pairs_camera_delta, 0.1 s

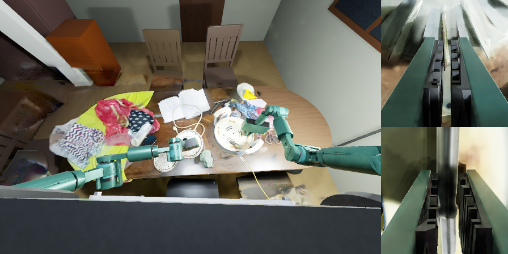R 427 53 963, 0 49 87, 97 21 -12, 10. L -5 140 848, 22 27 94, 94 -30 -14, 5. Base. Camera 916, -1 -49 -87

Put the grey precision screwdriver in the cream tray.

R: rotation rx=+0.0 ry=+0.0 rz=-0.1 grip=-10 | L: position x=+0 y=+0 z=+0 grip=-5
